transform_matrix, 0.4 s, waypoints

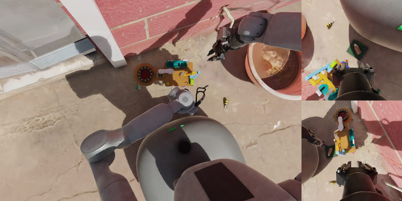R 473 -260 236, 0 24 -97, 92 -38 -10, 25. L 336 -90 143, 10 -22 -97, -42 87 -24, 42. Camera 312 99 1142, 5 -2 -100, -32 -95 0
right matrix: 0.397 0.918 0.002 0.473 0.890 -0.385 0.244 -0.260 0.224 -0.095 -0.970 0.236; gripper: 0.025
left matrix: -0.901 -0.423 0.098 0.336 -0.434 0.874 -0.218 -0.090 0.006 -0.239 -0.971 0.143; gripper: 0.042

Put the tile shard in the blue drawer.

right matrix: 0.397 0.918 0.002 0.473 0.890 -0.386 0.243 -0.260 0.224 -0.095 -0.970 0.236; gripper: 0.026
left matrix: -0.660 -0.746 -0.089 0.315 -0.720 0.662 -0.208 -0.084 0.214 -0.073 -0.974 0.101; gripper: 0.047
